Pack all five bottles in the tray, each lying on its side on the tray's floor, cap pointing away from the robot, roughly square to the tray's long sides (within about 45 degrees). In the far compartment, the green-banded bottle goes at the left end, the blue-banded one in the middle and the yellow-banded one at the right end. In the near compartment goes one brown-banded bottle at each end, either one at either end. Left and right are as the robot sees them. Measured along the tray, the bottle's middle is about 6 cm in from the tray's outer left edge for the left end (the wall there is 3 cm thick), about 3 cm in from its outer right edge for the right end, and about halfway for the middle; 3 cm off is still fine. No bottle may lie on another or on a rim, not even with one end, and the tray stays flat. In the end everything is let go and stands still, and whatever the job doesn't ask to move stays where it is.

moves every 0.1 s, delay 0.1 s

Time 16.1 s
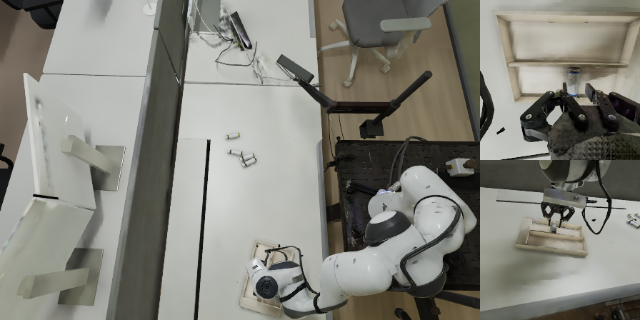C572 R517821219500600499473499404044e602679248

R496471583
R494486594502498499500
R491496596
R487500594
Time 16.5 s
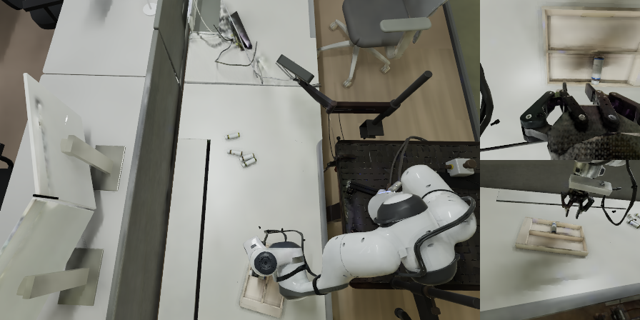C572 R516812241500600499474499403044e604670257

R484500590501498501500
R483499587501497501500
R483498586501497501500
R482498585
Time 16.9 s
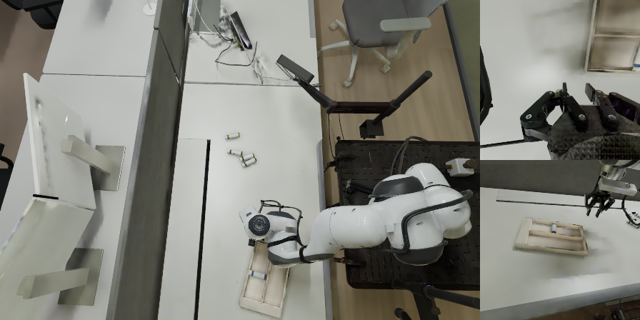C572 R512812270501600499476500403044e600669269

R481498585501498501500
R479499586
R477500587501498501500
R476503587501497500500
